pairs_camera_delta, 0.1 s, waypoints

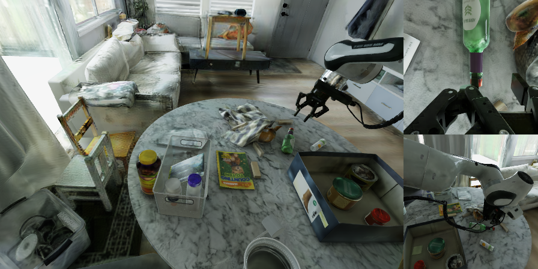R 456 -81 896, -40 74 54, -83 -54 13, 46. Camera 595, 5 -78 -63

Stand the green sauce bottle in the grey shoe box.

position x=+9 y=+7 z=+15 rotation rx=-1.2 ry=+1.1 rz=+0.1 grip=+1
